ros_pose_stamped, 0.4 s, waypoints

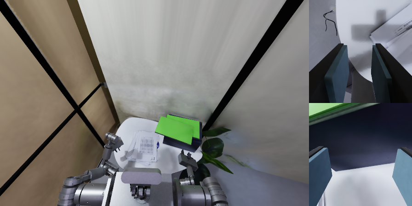R 337 -347 267, 87 -8 -49, -26 -91 -33, 56. L 370 299 202, -4 -8 -100, 58 -81 4, 20. Camera -55 -36 1362, 67 -1 -74, 2 -100 3
right_pose: {position: {x: 0.3369, y: -0.3466, z: 0.2673}, orientation: {x: -0.838, y: 0.202, z: -0.501, w: 0.076}}
right_gripper: {position: 0.0561}
left_pose: {position: {x: 0.3696, y: 0.2995, z: 0.2022}, orientation: {x: 0.952, y: 0.303, z: -0.029, w: 0.030}}
left_gripper: {position: 0.0200}

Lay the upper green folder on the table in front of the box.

right_pose: {position: {x: 0.3587, y: -0.2902, z: 0.2775}, orientation: {x: -0.705, y: 0.441, z: -0.524, w: 0.183}}
right_gripper: {position: 0.0559}
left_pose: {position: {x: 0.3479, y: 0.1994, z: 0.1488}, orientation: {x: 0.859, y: 0.506, z: -0.061, w: 0.059}}
left_gripper: {position: 0.0186}
